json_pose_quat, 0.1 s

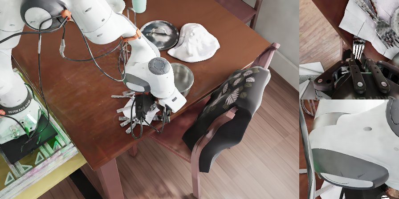R 436 -385 14, 8 -7 -99, 63 78 0, 22. Camera -43 -864 1218, 34 41 -85, 77 -63 0
{"arm": {"position": [0.436, -0.385, 0.014], "rotation": [0.050, 0.332, 0.942, -0.018], "gripper": 0.022}}

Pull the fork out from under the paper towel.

{"arm": {"position": [0.470, -0.418, 0.015], "rotation": [0.053, 0.354, 0.934, -0.021], "gripper": 0.000}}
